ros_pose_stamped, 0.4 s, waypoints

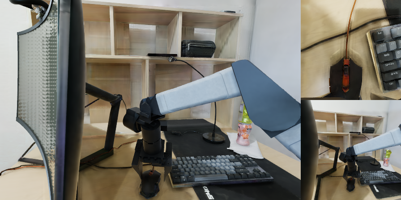R 368 317 40, 36 -13 -92, -30 -95 2, 74. Camera -59 396 369, 97 -16 -16, -16 -99 1
pose: {position: {x: 0.3677, y: 0.3173, z: 0.0401}, orientation: {x: 0.970, y: -0.147, z: 0.191, w: 0.040}}
gripper: {position: 0.0740}

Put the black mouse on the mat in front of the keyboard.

pose: {position: {x: 0.3757, y: 0.3195, z: 0.0238}, orientation: {x: 0.970, y: -0.149, z: 0.189, w: 0.042}}
gripper: {position: 0.0736}
